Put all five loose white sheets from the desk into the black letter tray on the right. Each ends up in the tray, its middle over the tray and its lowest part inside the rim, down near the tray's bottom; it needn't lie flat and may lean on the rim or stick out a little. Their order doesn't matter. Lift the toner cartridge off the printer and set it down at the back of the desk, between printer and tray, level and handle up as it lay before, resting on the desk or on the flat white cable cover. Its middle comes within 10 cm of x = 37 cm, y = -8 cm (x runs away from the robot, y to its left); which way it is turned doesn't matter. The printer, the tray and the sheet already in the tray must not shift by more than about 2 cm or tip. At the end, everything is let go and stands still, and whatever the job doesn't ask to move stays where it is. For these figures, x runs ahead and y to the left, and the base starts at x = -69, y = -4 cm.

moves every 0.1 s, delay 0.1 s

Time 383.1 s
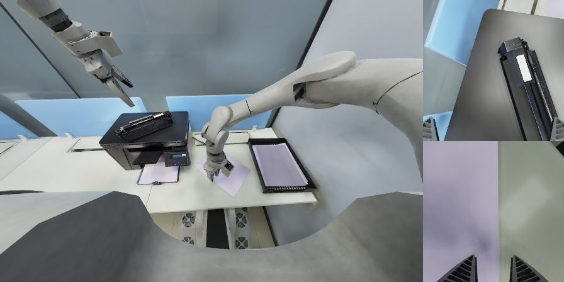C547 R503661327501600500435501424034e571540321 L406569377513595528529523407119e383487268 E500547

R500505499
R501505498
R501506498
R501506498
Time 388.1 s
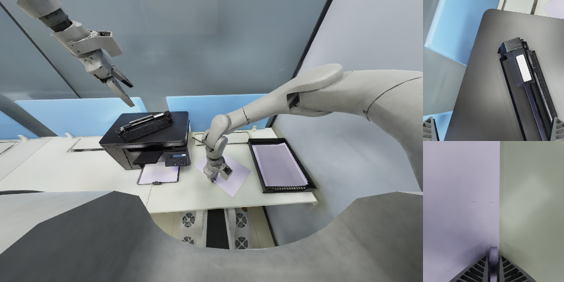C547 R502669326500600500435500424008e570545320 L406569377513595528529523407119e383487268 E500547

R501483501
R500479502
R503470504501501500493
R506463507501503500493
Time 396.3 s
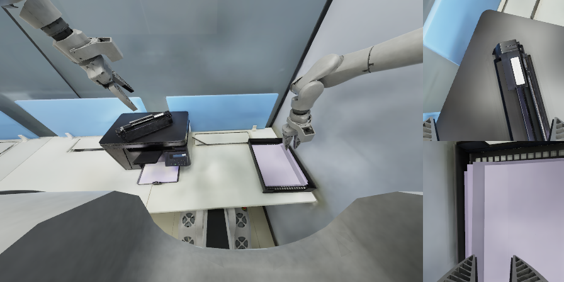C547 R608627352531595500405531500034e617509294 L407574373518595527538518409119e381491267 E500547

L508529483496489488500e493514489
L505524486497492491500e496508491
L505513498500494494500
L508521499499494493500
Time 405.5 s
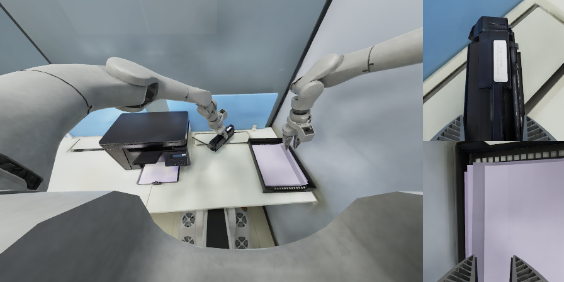C547 R607627352531595500405531500034e617509294 L518658401530591530572499431060e452525324 E500547

L502509501
L502507501
L503506501
L502506502
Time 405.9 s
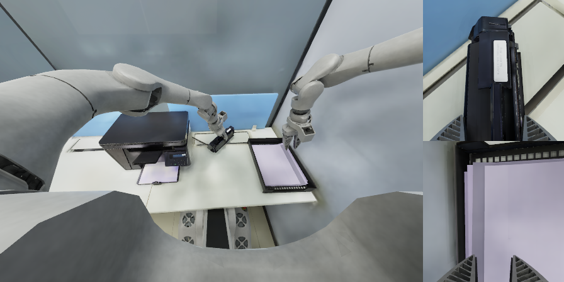C547 R607627352531595500405531500034e617509294 L518662401530591530572499431060e454528324 E500547

L502506502e500508499
L502505501
L501506499
L498503500
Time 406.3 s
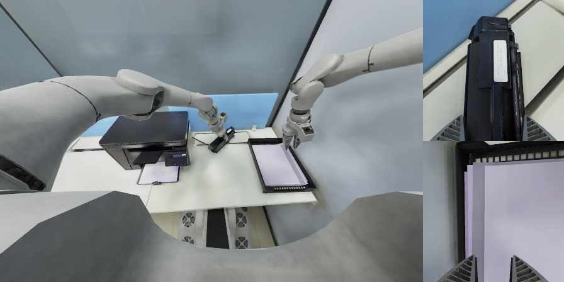C547 R607627352531595500405531500034e617509294 L519664401530590530572499430060e455530324 E500547

hold
hold
hold
L501500501500499500540
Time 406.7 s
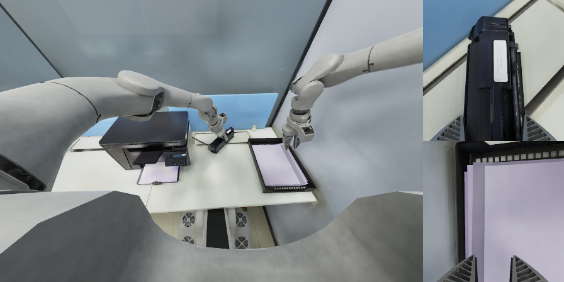C547 R607627352531595500405531500034e617509294 L518664401530591530572499431060e455531324 E500547

L501500501500499500540
L501500500500500500540
L501501498500500500515
L500501498500500500506
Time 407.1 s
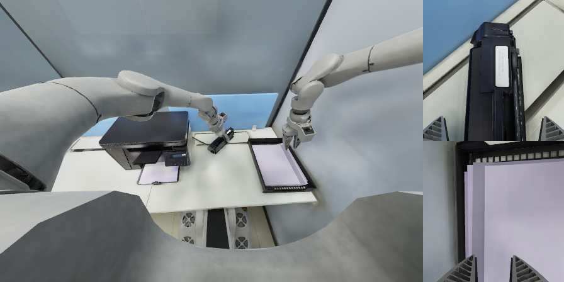C547 R607627352531595500405531500034e617509294 L519664402530590530572499431101e455531323 E500547

hold
hold
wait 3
L500499499
L499494498
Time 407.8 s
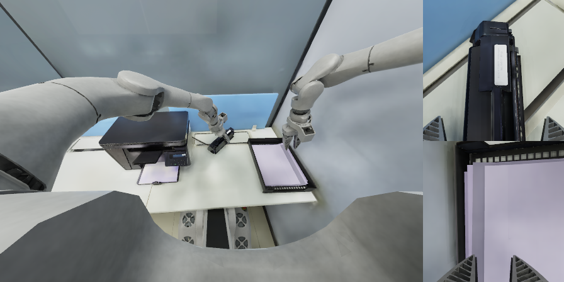C547 R607627352531595500405531500034e617509294 L518664401530590531572500431105e454531324 E500547

L497489497
L493475494
L488465490
L485457488
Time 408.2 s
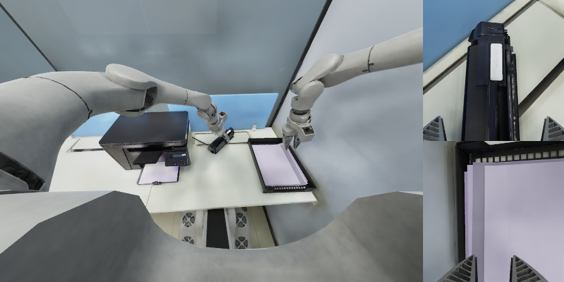C547 R607627352531595500405531500034e617509294 L517659398530590530572499431105e448526324 E500547

L483454487
L485459489e464478495
L487465492e470484494
L489483495
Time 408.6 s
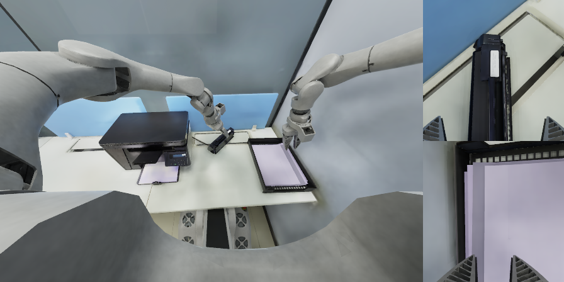C547 R607627352531595500405531500034e617509294 L513642393530590530572499431105e435516323 E500547

L495493499
L499498501
hold
hold
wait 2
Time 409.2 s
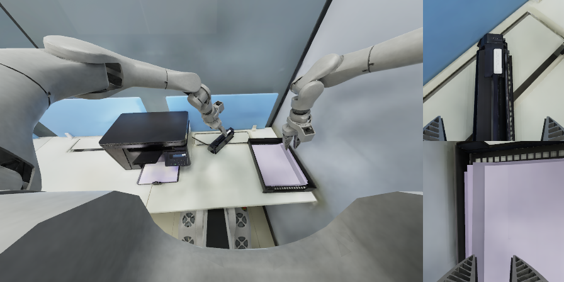C547 R607627352531595500405531500034e617509294 L510640392530590530572499431105e431515322 E500547

hold
hold
hold
hold
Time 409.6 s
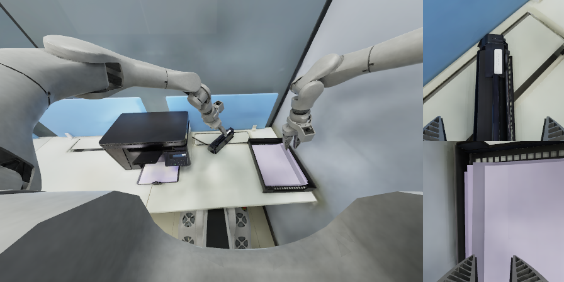C547 R607627352531595500405531500034e617509294 L510640392530590531572499431105e431515322 E500547

hold
hold
hold
hold
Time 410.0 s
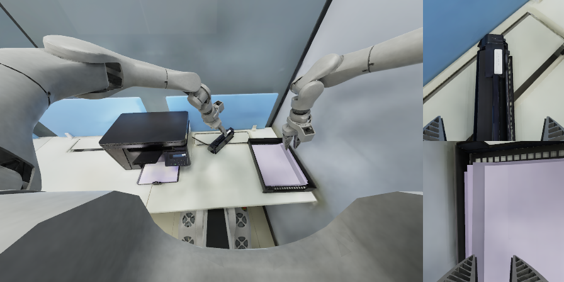C547 R607627352531595500405531500034e617509294 L510640392530590531572499431105e431515322 E500547

hold
hold
hold
hold
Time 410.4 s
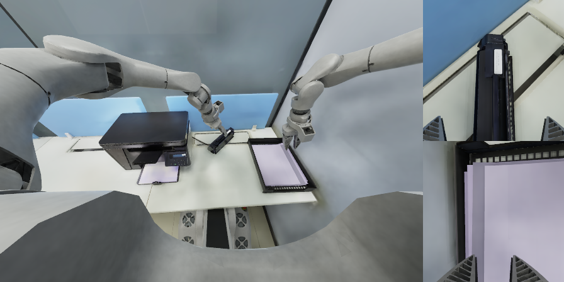C547 R607627352531595500405531500034e617509294 L510640392530590531572499431105e431515322 E500547

done
